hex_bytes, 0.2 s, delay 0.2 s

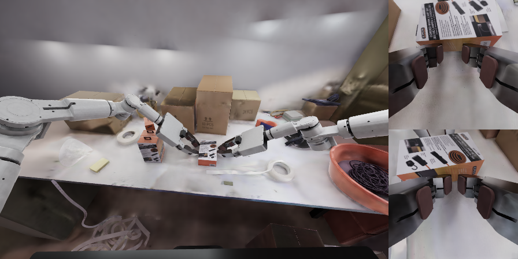R 140 611 556, -67 68 30, 40 -1 92, 24. L 2 602 566, 64 77 4, -13 16 -98, 51. Base. Camera 638, -1 62 79, 100 2 0

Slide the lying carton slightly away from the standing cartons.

7FA8387DC7B0819707C2684583880886687277B81A800800800
